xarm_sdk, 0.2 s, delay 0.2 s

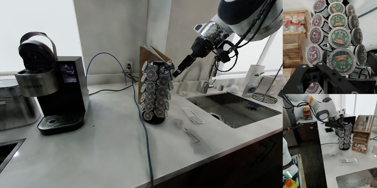R 581 58 294, 48 24 -85, -42 91 2, 72. Camera 266 485 412, 74 -53 -41, -57 -82 4
arm.set_servo_cartesian([581.2, 58.2, 294.5, 178.7, 32.2, -155.6])
arm.set_gripper_position(694)

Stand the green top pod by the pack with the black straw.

arm.set_servo_cartesian([594.0, 57.5, 292.9, 179.9, 32.7, -154.9])
arm.set_gripper_position(698)
